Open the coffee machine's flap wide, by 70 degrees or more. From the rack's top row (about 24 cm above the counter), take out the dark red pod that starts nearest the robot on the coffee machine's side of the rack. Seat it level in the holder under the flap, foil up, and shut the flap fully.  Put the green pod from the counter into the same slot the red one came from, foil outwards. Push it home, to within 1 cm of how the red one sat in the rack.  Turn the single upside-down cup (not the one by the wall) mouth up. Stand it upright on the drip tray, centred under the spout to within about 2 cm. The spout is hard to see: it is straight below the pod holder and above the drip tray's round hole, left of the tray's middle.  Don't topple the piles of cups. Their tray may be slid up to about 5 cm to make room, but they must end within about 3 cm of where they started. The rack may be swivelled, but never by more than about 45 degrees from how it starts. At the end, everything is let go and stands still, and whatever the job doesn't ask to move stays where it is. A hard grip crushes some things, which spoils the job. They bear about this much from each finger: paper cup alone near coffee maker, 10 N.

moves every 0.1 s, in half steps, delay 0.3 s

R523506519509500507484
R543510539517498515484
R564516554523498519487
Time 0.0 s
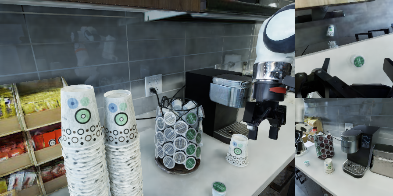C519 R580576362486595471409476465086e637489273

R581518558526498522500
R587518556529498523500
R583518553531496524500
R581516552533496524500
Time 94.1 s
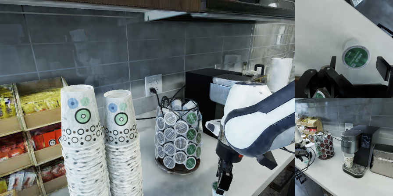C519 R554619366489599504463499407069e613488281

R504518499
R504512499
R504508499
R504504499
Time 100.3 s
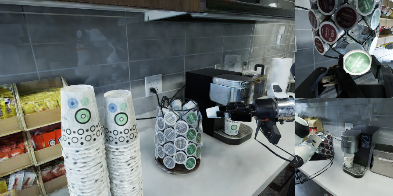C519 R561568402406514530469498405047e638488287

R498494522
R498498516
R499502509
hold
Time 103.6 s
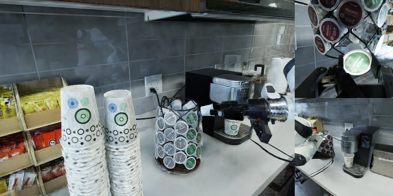C519 R555567405406511531468498405047e635488291

R467514526
R467516526
R469516525
R474516526
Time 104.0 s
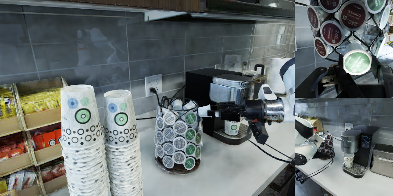C519 R553568406406511532468498405047e634487293

R474516526
R474516526
R477514524
R483512522
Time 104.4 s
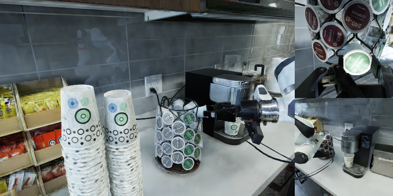C519 R550569406406511531468498405047e632487295

R487510520
R488510520
R488510520
R488510518
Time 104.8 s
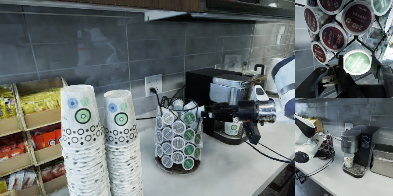C519 R549569407406511532468498405047e631487296

R490510517
R492508512
R494506507
R494506502
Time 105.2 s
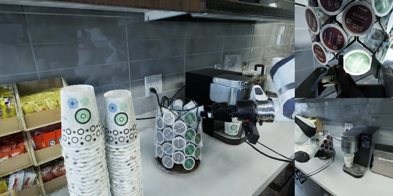C519 R548570409406512532468499405047e630487297

R494506500
R496506500
R496506500
R496506500
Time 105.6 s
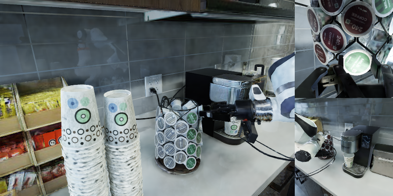C519 R548570410406512532468500405047e629487298

R497506497
R497506497
R497506497
R497506497
R497506497
R497506497
R493504498
R491504499
R490504497
R490506497
R492506497
R494506496
R494508496
R494508496
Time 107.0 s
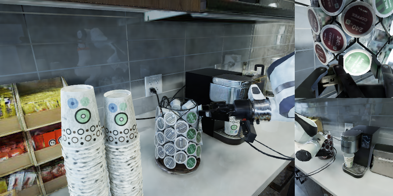C519 R547569410406512532468500405047e629487298

R494508496
R494508496
R494508496
R494508496
R494508496
R494508496
R494506496
R498506494
R502506493
R502506493
R502506493
R502506493
R502506493
R502506493
R502506493
R502506493
R502506493
R502506493
R502506493
R502506493
R502506493
R502506493
R502506493500498500519
R502506493500498500519
R502504493500498500519
R502500495498498501510
R505492496
